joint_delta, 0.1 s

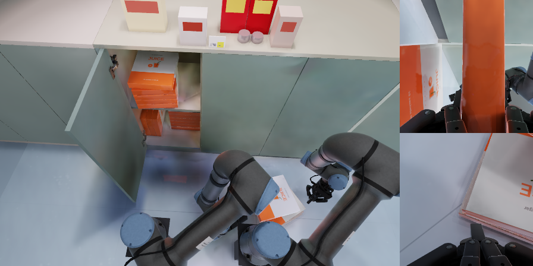R joints -127 -147 -104 -49 90 180, 272 -593 133, -40 31 -86, 60 80 0, 0. L joints -141 -160 -126 -78 -86 88, 228 -298 211, 57 -82 -6, 5 -4 100, 40. Camera -111 7 1454, 51 3 -86, 7 -100 0

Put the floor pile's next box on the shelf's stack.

R500500500500500500499 L498634408415381488460
